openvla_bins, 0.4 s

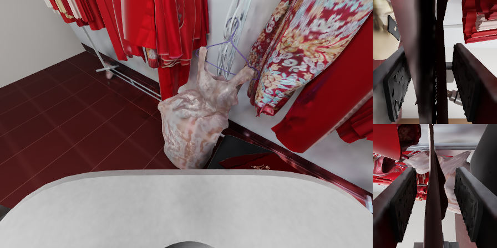R 558 372 524, -30 -78 54, 1 57 82, 30. L 267 298 578, 100 4 -4, -1 -57 -82, 30. Base. Camera 826, 0 -56 -83

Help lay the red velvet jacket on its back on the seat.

126 122 145 128 128 127 46 125 123 144 128 127 127 46 128 128 128
